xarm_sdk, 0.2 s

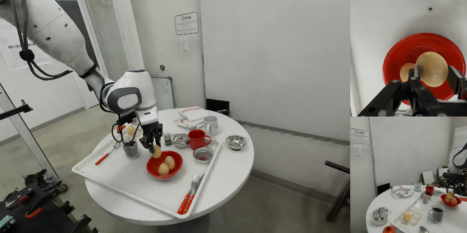R 554 -94 131, 0 0 -100, 100 9 0, 39. Camera 139 -559 585, 70 55 -46, 56 -82 -14
arm.set_servo_cartesian([553.6, -94.4, 130.7, -179.9, -0.1, 95.0])
arm.set_gripper_position(395)

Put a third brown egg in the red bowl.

arm.set_servo_cartesian([560.2, -97.9, 82.0, -179.7, 0.2, 95.3])
arm.set_gripper_position(0)
